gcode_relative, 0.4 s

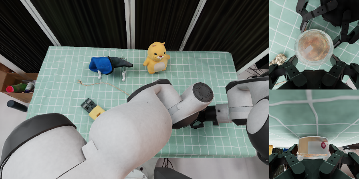R 383 -259 28, 6 87 -49, -100 6 -1, 82. L 373 -212 59, 0 2 -100, -90 -44 -1, 83. Camera 199 -15 845, 36 1 -93, 2 -100 0

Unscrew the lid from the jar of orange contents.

T1 G91 G1 X0.0 Y0.0 Z0.0 A0.0 B0.0 C0.0 S60.0
T2 G91 G1 X-2.8 Y-1.8 Z4.9 A0.3 B-0.1 C8.2 S55.0
